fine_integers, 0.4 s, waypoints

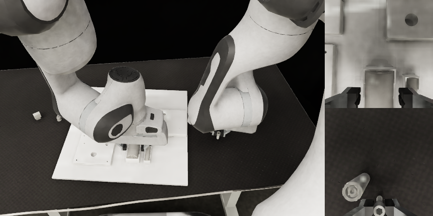R 419 -217 30, 1 0 -100, -26 -97 0, 12. L 378 48 35, 1 0 -100, -13 -99 0, 44. Camera -122 3 726, 69 -5 -73, -7 -100 0
41890,-21674,3038,-31128,4104,-146,1161,37757,4819,3534,31324,-2054,144,4443

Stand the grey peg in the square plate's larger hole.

41534,-21046,4438,-31098,4271,39,0,39969,7667,7534,31373,-1993,100,4380
